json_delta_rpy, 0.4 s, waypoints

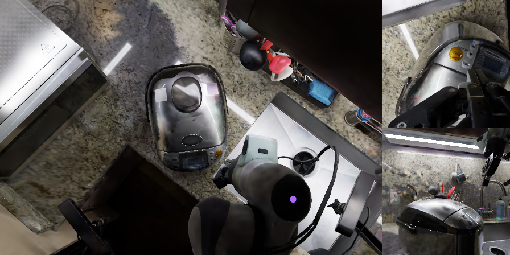R 551 -172 281, 22 11 -97, -34 94 3, 0. Camera 550 -68 1128, 14 -4 -99, -27 -96 0

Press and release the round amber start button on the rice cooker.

{"arm": {"position": {"x": 21.9, "y": 0.8, "z": -16.5}, "rotation": {"roll": -0.2, "pitch": -4.4, "yaw": 4.1}}}
